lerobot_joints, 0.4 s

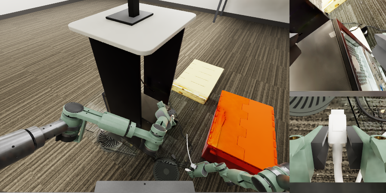R joints 116 -88 -93 4 83 24 -115, 411 -347 93, 17 25 -95, 82 -57 0, 19. L joints 25 108 7 -65 -12 71 -55, 606 -135 585, 73 -26 -64, -66 -52 -55, 74. Torso joints 358. Base. Camera 107 2 1247, 68 0 -73, 0 -100 0
{"right_j1.pos": 116.1, "right_j2.pos": -88.3, "right_j3.pos": -93.4, "right_j4.pos": 4.4, "right_j5.pos": 82.9, "right_j6.pos": 24.3, "right_j7.pos": -115.5, "right_grip.pos": 25, "left_j1.pos": 24.7, "left_j2.pos": 107.6, "left_j3.pos": 7.3, "left_j4.pos": -65.4, "left_j5.pos": -12.4, "left_j6.pos": 71.3, "left_j7.pos": -55.4, "left_grip.pos": 99, "t1.pos": 358.3, "forward.pos": 0.0, "left.pos": 0.0, "turn_left.pos": 0.0}

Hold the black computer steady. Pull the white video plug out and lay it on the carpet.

{"right_j1.pos": 116.8, "right_j2.pos": -88.4, "right_j3.pos": -92.9, "right_j4.pos": 6.5, "right_j5.pos": 85.0, "right_j6.pos": 24.0, "right_j7.pos": -118.4, "right_grip.pos": 0, "left_j1.pos": 22.0, "left_j2.pos": 107.6, "left_j3.pos": 6.3, "left_j4.pos": -69.6, "left_j5.pos": -14.6, "left_j6.pos": 75.4, "left_j7.pos": -55.3, "left_grip.pos": 100, "t1.pos": 341.0, "forward.pos": 0.0, "left.pos": 0.0, "turn_left.pos": 0.0}
